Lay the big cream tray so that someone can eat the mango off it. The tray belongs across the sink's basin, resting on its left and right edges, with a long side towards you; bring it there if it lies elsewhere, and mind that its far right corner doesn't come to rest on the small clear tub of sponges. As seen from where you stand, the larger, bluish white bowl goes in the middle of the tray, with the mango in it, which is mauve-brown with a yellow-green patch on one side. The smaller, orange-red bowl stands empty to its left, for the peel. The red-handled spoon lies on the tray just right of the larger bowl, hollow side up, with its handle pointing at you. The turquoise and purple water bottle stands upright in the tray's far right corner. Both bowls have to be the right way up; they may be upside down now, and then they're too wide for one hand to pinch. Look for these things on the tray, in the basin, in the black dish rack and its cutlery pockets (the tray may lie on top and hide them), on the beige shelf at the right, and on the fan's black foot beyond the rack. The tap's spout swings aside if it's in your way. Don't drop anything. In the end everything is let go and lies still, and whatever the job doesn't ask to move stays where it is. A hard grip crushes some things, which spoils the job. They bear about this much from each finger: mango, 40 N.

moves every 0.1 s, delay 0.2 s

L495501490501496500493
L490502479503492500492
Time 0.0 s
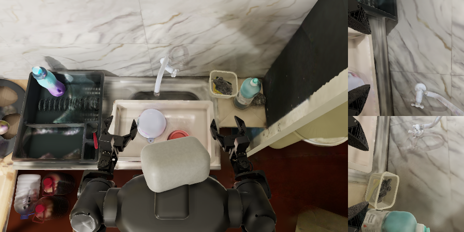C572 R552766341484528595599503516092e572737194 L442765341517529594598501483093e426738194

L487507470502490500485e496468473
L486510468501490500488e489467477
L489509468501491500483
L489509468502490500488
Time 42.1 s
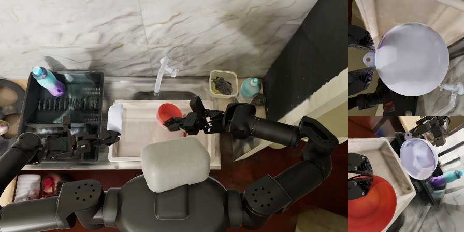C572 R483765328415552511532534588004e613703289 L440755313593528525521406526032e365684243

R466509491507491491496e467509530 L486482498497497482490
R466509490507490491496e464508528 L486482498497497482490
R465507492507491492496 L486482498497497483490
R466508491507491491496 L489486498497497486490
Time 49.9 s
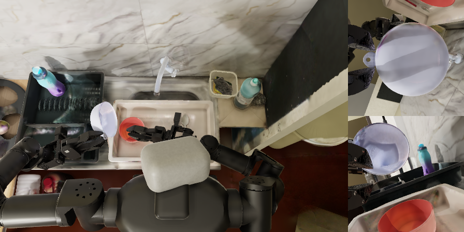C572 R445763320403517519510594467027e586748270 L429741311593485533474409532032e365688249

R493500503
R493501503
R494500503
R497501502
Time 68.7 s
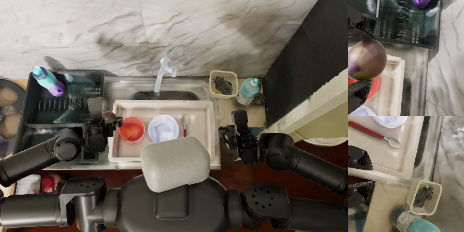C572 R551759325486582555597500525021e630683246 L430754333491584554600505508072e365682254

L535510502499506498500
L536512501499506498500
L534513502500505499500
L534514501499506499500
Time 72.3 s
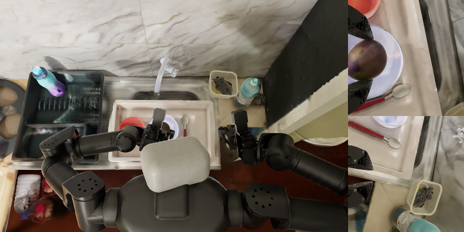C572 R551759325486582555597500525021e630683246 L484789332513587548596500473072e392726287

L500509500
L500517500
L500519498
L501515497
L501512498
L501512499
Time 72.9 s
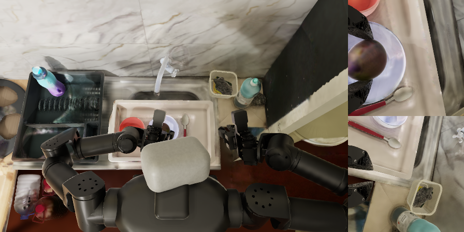C572 R551759325486582555597500525021e630683246 L484794332513587548596500473072e393727286

L501507499500500500514
L501503498500500500514
L501501498500500500511
L501501498500501500505
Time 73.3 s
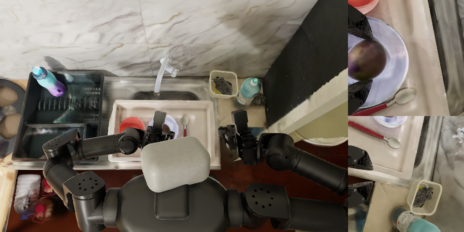C572 R551759325486582555597500525021e630683246 L484798332513587548596500474077e393729286

L501501498
L500501498
L500501498
L501501498
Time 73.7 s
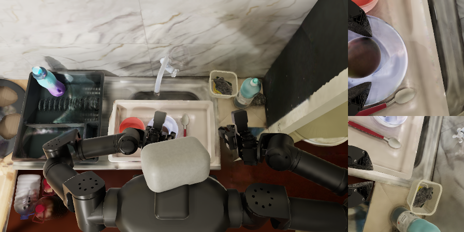C572 R551759325486582555597500525021e630683246 L484798332513586548596500473085e393729286

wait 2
L500487498
L499474497
L493464504502498500500
L486462509503497500500
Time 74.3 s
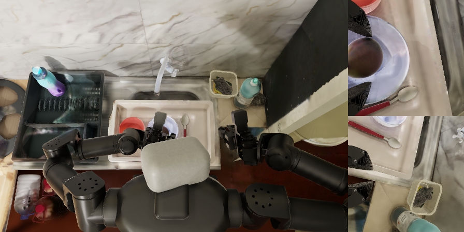C572 R551759325486582555597500525021e630683246 L484796330514587547596500472085e393728286

L476473512504496500500
L469483516505494500500
L465492516505493501500
L465493515505494501500
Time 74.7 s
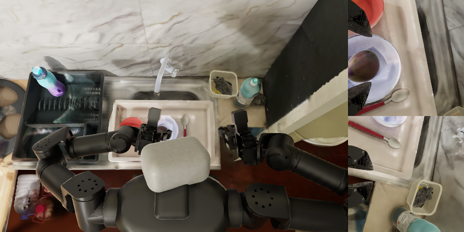C572 R551759325486582555597500525021e630683246 L478784332512586550597501476085e387722285

L465494514504494500500e479479485
L464494515504494500500
L464494515505494501500
L464494515505493501500
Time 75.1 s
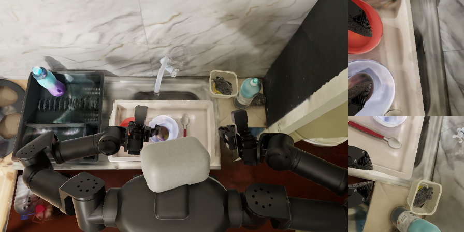C572 R551759325486582555597500525021e630683246 L464782337507583555599502484085e379715278

L465494514504494501500
L465493515505494501500
L464493515505494500500
L464494514504494500500
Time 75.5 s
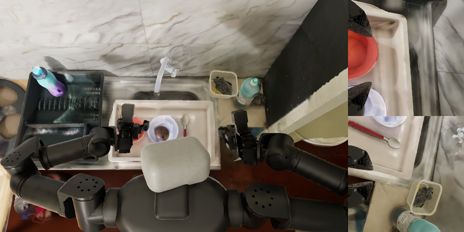C572 R551759325486582555597500525021e630683246 L450781342502580560600504492085e373708271

L463493515505493501500
L464494515505493501500
L463495514504494501505
L463494515504494501505
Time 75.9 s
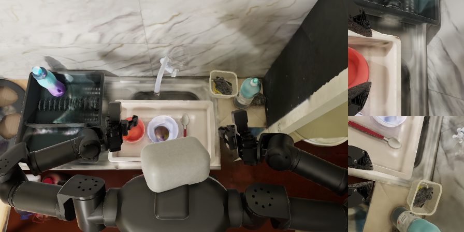C572 R551759325486582555597500525021e630683246 L437779346497576565600504500085e369701265

L462493516505493501500
L463494515505493501500
L463495514505494502500
L463495514504494502500
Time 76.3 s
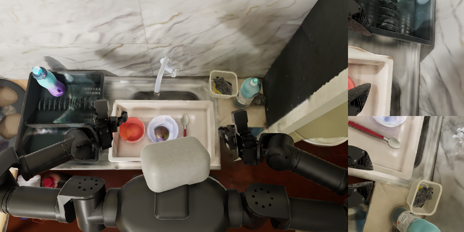C572 R551759325486582555597500525021e630683246 L424777351491573568600504508089e367695259

L463495513504493501500
L462493514505493501500
L463494513505494501500
L462494514504494501500
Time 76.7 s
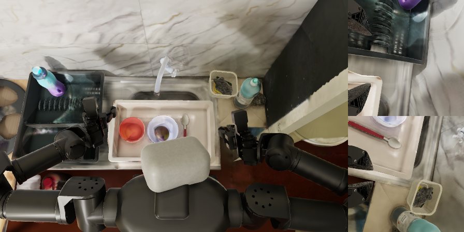C572 R551759325486582555597500525021e630683246 L410776355485569571599505516089e365691256

L462495514504494501500
L463494514505494501500
L463493514505493501500
L463494513504493501500
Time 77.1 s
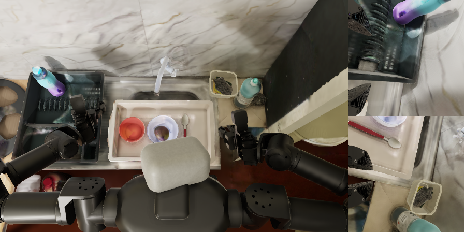C572 R551759325486582555597500525021e630683246 L396774360479564573597504524089e365689253

L463494514504494501500
L463494514504494501500
L462493513505494501500
L463492514505494501500
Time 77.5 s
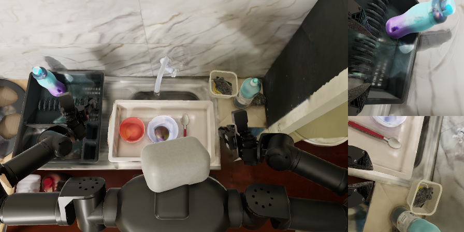C572 R551759325486582555597500525021e630683246 L382773364472561575595504532089e365688252

L463493513504493501500
L464493514505493500500
L465492515505494500500
L465493514504494501500
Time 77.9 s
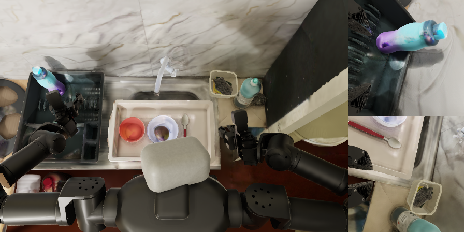C572 R551759325486582555597500525021e630683246 L368771368466556575592503540089e365688252

L478494510503496501500
L483495511503497500500
L482497513503497500500
L479496513503497500500
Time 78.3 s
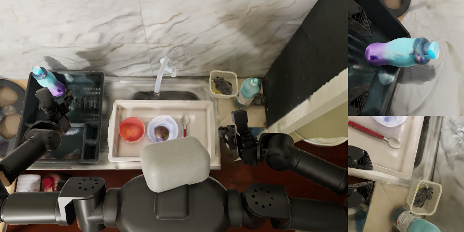C572 R551759325486582555597500525021e630683246 L357771372460553575589502546089e365689253

L488496509503498500500
L491498509
L494501510
L494501510
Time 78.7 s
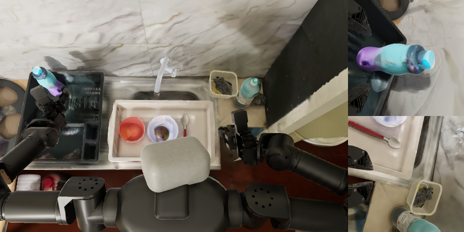C572 R551759325486582555597500525021e630683246 L351771375458551575588500548089e365691255

L494499510
L495498509
L495498509
L495498509
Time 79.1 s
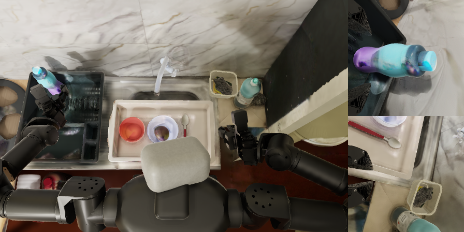C572 R551759325486582555597500525021e630683246 L349773377458551575587501548089e366693257

L496498508
L497497505
L499496504
L499495503
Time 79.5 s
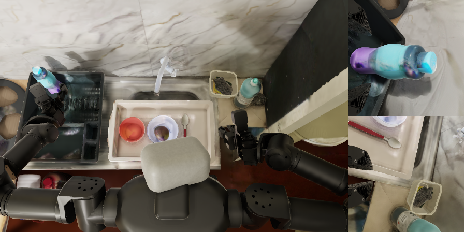C572 R551759325486582555597500525021e630683246 L348774379458551575587501548089e366694258

L499495503
L499495503
L499495503
L499497502
L499498501
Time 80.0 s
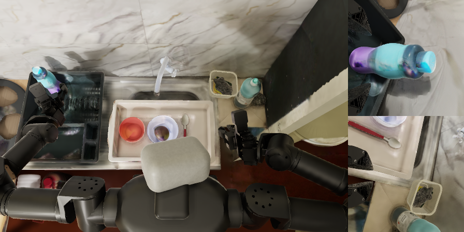C572 R551759325486582555597500525021e630683246 L348773380458551575587500548089e366694258

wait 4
L496506508
L493511515
L497509512
L497506510
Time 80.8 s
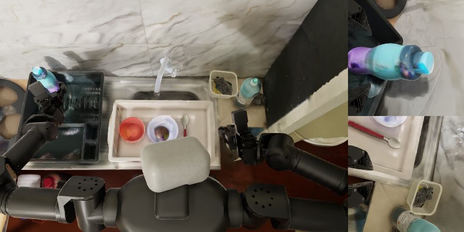C572 R551759325486582555597500525021e630683246 L346774382458550575587500549089e367695260

L496507511
L497506508
L498505507
L497505507
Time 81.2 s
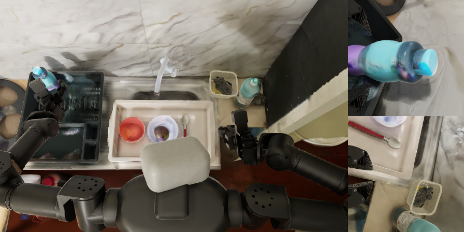C572 R551759325486582555597500525021e630683246 L344777386458550575587500549089e368699263

L498505507
L499503504
L499503505
L498503506
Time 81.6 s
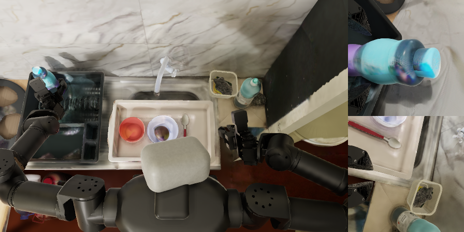C572 R551759325486582555597500525021e630683246 L343778388458550575587500549089e369701265

L498504506
L498504506
L500503504500499500460
L501501501501500500460
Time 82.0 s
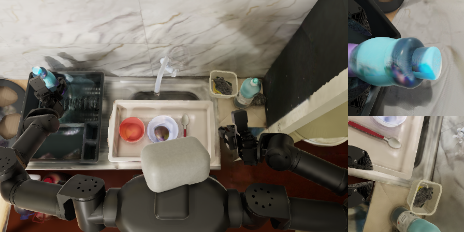C572 R551759325486582555597500525021e630683246 L342779391458550575587500549089e370703267

L501501500501500500460
L500501500500500500460
L501501500499500500460
L500501499499500500460
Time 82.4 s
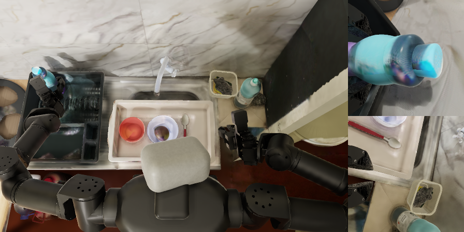C572 R551759325486582555597500525021e630683246 L342780391457549576587500549075e370704268

hold
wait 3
L502488499
L503476497
L510468492501503500490
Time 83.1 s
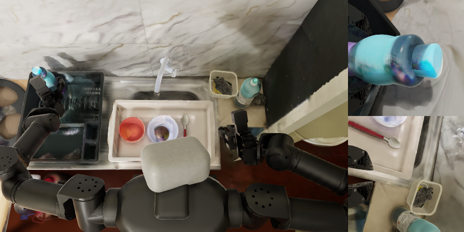C572 R551759325486582555597500525021e630683246 L342780391457550575587501549075e370703267

L516465488503504500490
L521473483502505500490
L523479481501506500490
L523481479501505500490
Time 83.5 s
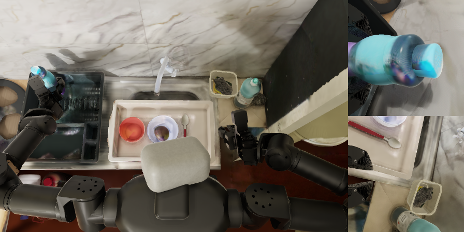C572 R551759325486582555597500525021e630683246 L347771386460551577589500546075e367696261

L523480478501505500490
L524481479501506500490
L523481479501505501490
L524482480501505501490
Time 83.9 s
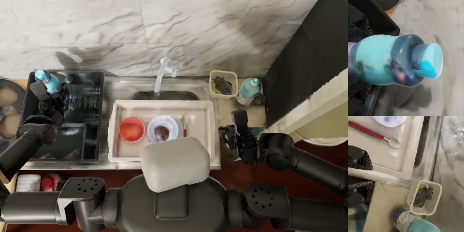C572 R551759325486582555597500525021e630683246 L357764378467551579592500539075e365688253

L526483480501506500490
L526484480501507500490
L527485480501507500490
L528487481501507500490
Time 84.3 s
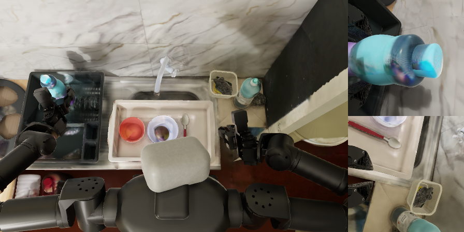C572 R551759325486582555597500525021e630683246 L368759369473551582595500531075e365680246

L530489482501507500490e503480491
L530490483500507500490e503481493
L532491483500508500490
L532491485501509500490
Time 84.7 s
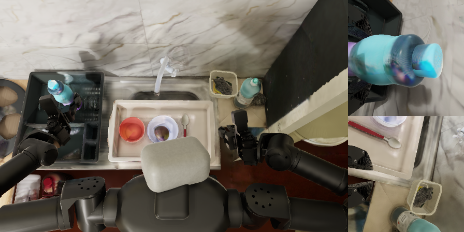C572 R551759325486582555597500525021e630683246 L379755361481551584597500522075e366673241

L532494484501509500490
L533496485501508500490
L534496486501508500490
L534497486501509500490
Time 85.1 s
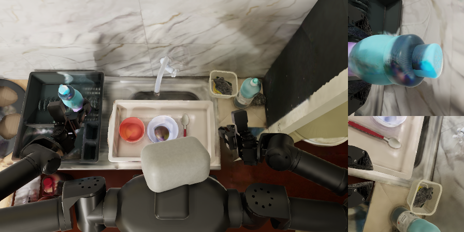C572 R551759325486582555597500525021e630683246 L392753355491551586599500510075e367668239

L533497486500509500490
L534498487500508499490
L535498488501508499490
L535499489501508499490
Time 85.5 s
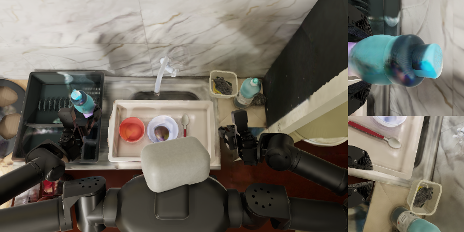C572 R551759325486582555597500525021e630683246 L406753350501551586600501498075e367667238

L536499489500508499490e499500508
L537499489500508500490e499501510
L538498490501509500490
L538499491501509499490
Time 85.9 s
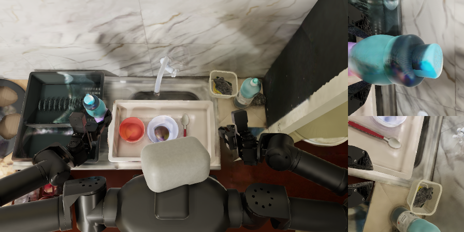C572 R551759325486582555597500525021e630683246 L419754345511551585599500488075e367668240

L537499492501508499490
L538499492501508499490
L539499492501508499490
L538499492501508499490
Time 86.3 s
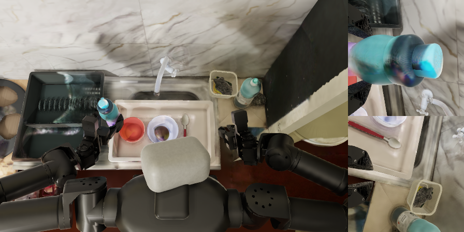C572 R551759325486582555597500525021e630683246 L433755341520551584597501476075e366671243

L539498492501508499490
L538498493501508499490
L539497493501508499490
L539497493501508499490
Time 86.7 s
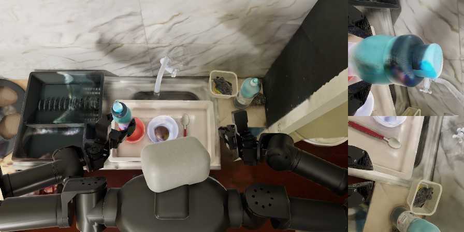C572 R551759325486582555597500525021e630683246 L447756338529552581594501466075e365679247

L540496493502508498490
L539495495502507498490
L539496496501506499490
L540495498501505499490
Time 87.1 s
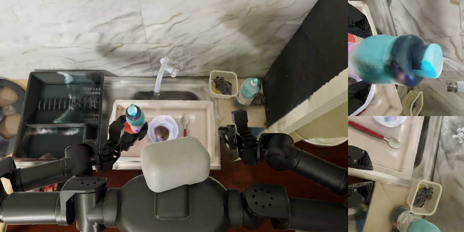C572 R551759325486582555597500525021e630683246 L462757335537552577590501456075e365690253

L541493499501505498490
L541493500501504498490
L539494503502503498490e521545522
L539495505502503498490e525545521
